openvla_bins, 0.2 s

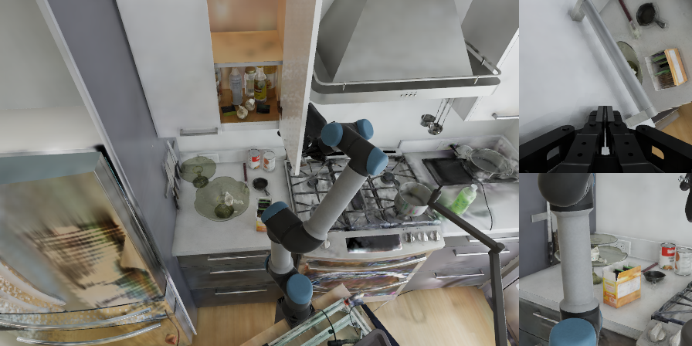R 183 -81 1315, -62 24 75, 63 72 29, 1. Camera 1503, 0 -68 -74

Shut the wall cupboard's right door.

100 130 126 128 141 142 1
